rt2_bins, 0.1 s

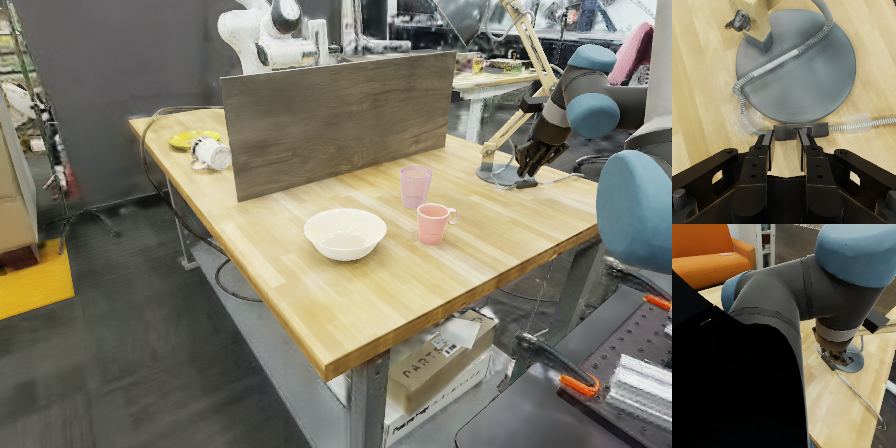R 506 -355 57, 34 -14 -93, -39 -92 0, 21. Camera 26 574 441, 71 -51 -49, -59 -81 -2

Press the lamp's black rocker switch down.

0 128 128 127 128 128 130 254
